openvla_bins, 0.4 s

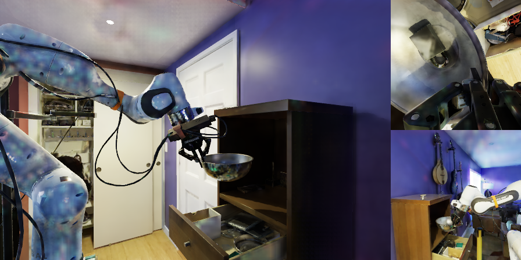R 27 125 710, 39 90 21, -92 39 3, 9. Camera 513, 1 -100 0

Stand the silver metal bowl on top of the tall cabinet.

97 65 104 128 127 131 1
